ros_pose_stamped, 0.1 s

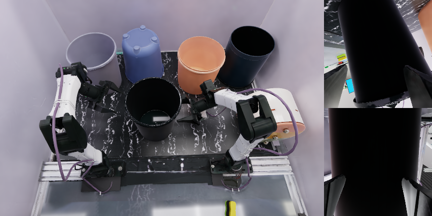R 245 -62 119, -16 84 -52, -98 -18 1, 88. L 263 228 209, 7 -57 -82, 88 -35 32, 86. Camera -160 20 937, 47 0 -88, -2 -100 -1
right_pose: {position: {x: 0.2453, y: -0.0622, z: 0.1187}, orientation: {x: -0.668, y: 0.559, z: 0.380, w: 0.312}}
right_gripper: {position: 0.0878}
left_pose: {position: {x: 0.2627, y: 0.2284, z: 0.2093}, orientation: {x: 0.812, y: 0.498, z: -0.128, w: 0.276}}
left_gripper: {position: 0.0858}

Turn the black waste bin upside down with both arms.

right_gripper: {position: 0.0871}
left_pose: {position: {x: 0.2590, y: 0.2066, z: 0.1757}, orientation: {x: 0.745, y: 0.530, z: -0.256, w: 0.314}}
left_gripper: {position: 0.0863}
